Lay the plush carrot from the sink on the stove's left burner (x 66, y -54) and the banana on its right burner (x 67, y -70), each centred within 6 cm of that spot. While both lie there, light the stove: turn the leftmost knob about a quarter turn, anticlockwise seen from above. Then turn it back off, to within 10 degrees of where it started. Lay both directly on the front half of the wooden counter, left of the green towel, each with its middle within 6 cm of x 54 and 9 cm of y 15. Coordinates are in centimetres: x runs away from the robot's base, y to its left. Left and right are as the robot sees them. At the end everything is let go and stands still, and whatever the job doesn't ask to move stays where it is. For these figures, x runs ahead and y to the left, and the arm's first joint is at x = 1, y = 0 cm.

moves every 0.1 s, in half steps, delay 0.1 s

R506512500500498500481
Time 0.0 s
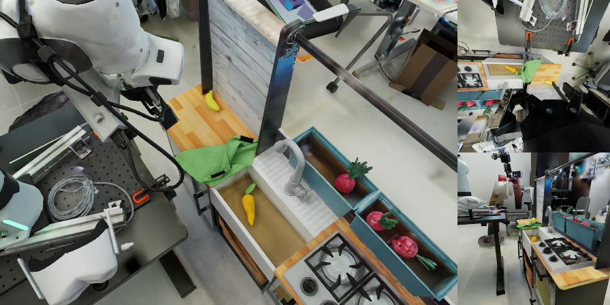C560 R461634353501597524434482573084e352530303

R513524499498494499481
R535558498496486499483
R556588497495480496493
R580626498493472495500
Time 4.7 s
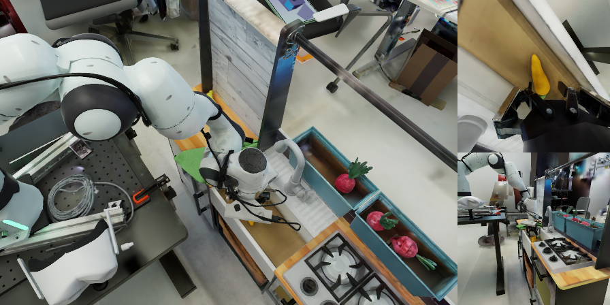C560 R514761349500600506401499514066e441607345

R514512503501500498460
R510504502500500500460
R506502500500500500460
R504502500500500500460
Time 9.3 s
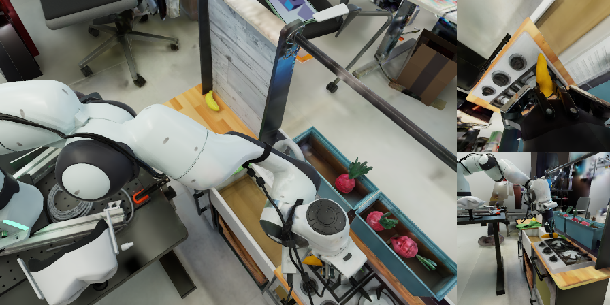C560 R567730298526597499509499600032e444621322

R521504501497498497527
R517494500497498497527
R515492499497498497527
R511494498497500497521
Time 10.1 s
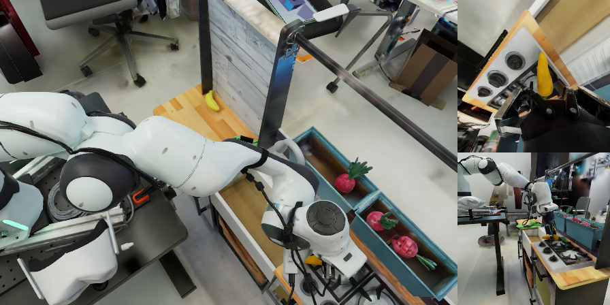C560 R569731298527596498509500600060e443626320

hold
hold
hold
hold
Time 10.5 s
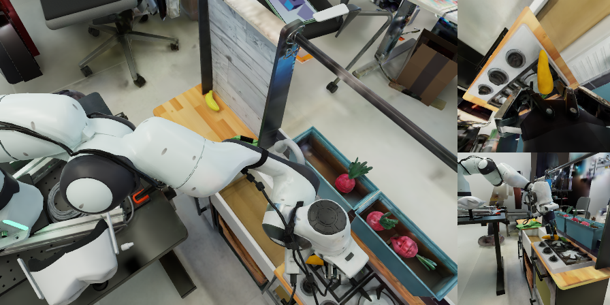C560 R570731298527596498508500600060e443627319

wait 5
R497496501
R495492502
R490478503
R483464505
R471438509
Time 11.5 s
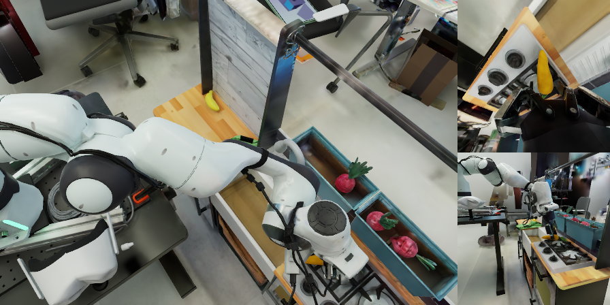C560 R570730298528596498509499600060e443625320

R458418516
R438410528499498502486
R417412540501500503486
R392432556503504503488
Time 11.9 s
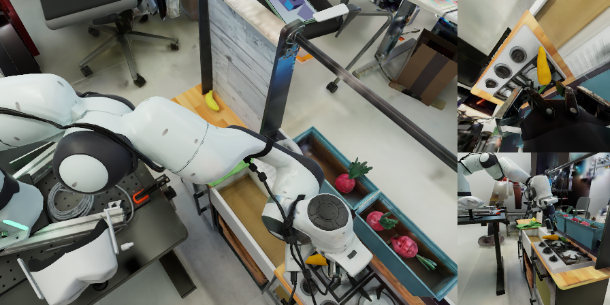C560 R569721298530596497511500599053e444614325

R372452570504508501500
R350474587506510500500
R333486598506512500500
R318490612508516501500
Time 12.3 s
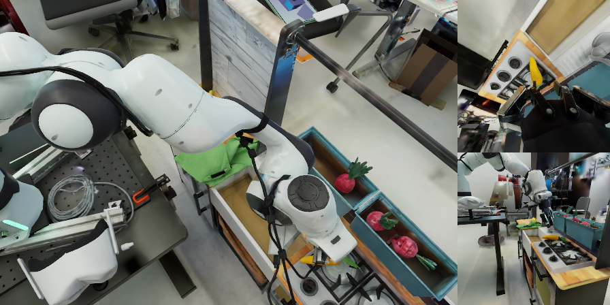C560 R558714306532595498519496598045e442594336

R308488621511518500500
R307484635513518500500
R306480643515518501500
R316476651516518504500
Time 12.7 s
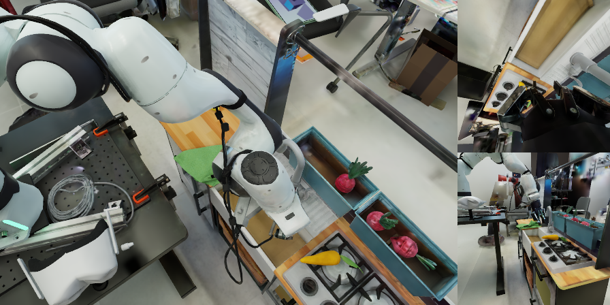C560 R541716321534594500530489595045e436582343

R325474655517518506500
R339474658518518509500
R349476659518518509500
R357480660518520509500
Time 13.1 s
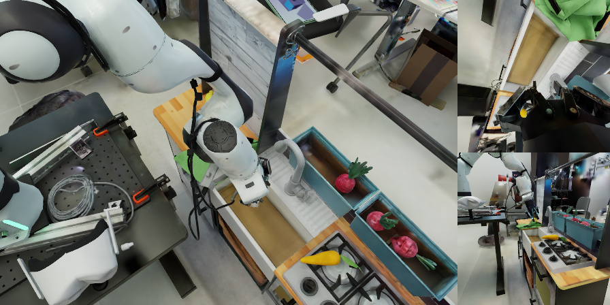C560 R520715347532594508543478587045e429572349

R360482659518520509500
R363484656518522509500e461454513
R366484653518522509500e472464507
R369484652521522508500
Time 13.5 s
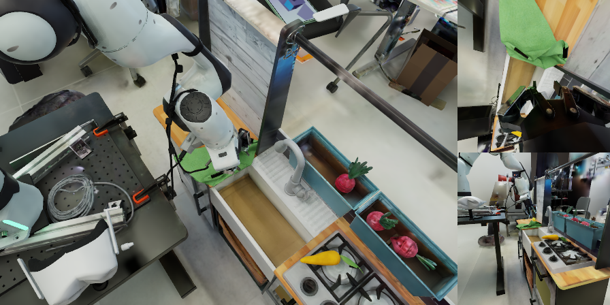C560 R507715370530594515554471579045e425568353

R372486649521520508500
R386488647519518507500e455490558
R399492650517514506500e442498581
R410504663515512506500
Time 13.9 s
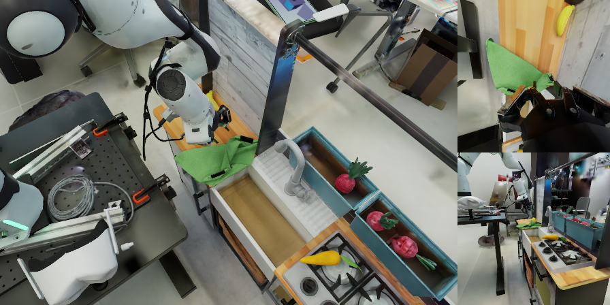C560 R491715394528593524567463564045e422567357

R412520668512510507500
R430538655510510508500
R446552640508510507500
R462556609504510508500
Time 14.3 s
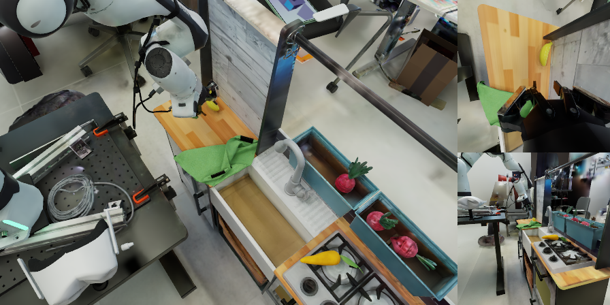C560 R482715420527591533572459555045e416571368

R470554587500508506500
R475542561499506504500
R480532542
R482518519494500500500e509528505
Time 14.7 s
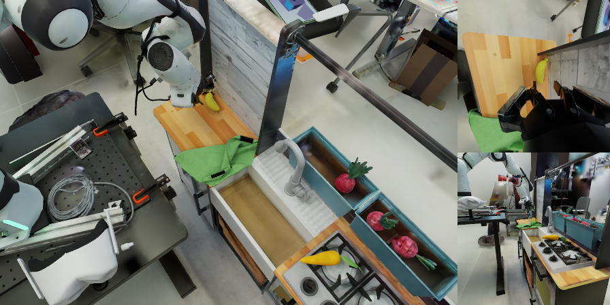C560 R479721435525590536577458549045e418580372

R478510509492498499500e506514500
R473504503491496501500
R473502498491494501500
R472502494491492501500e499496497
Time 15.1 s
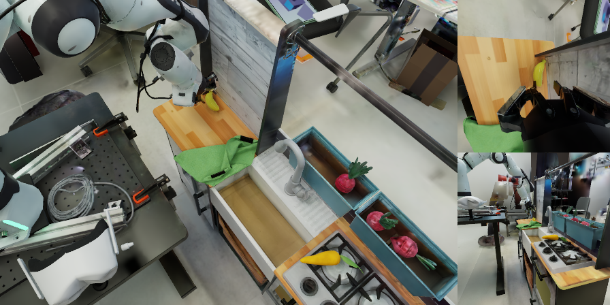C560 R481723437526589536578458546045e420584373

R470504493491492501500e494492504
R468504494491492501500
R465502496493496502500
R476498495
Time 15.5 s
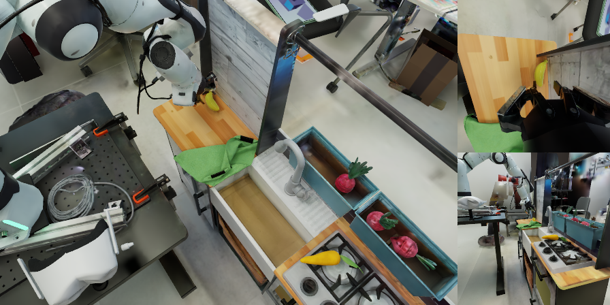C560 R479724437525590535577459549045e420584372

R491494497
R501492496
R506490496
R506490496
